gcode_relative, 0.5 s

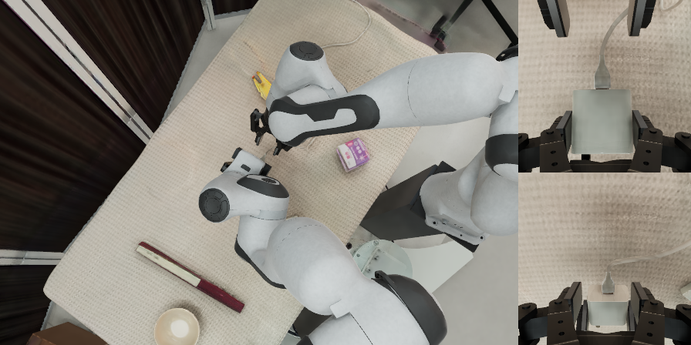R 476 -62 131, -3 42 -91, -100 -7 0, 43. L 469 18 89, 3 -42 -91, -100 -6 0, 47. Camera 329 187 1279, 11 -15 -98, -82 -58 0

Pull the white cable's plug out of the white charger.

T1 G91 G1 X-2.8 Y15.9 Z-26.9 A0.1 B0.0 C-0.2 S35.1
T2 G91 G1 X0.1 Y0.0 Z-0.5 A0.0 B0.0 C0.0 S7.2
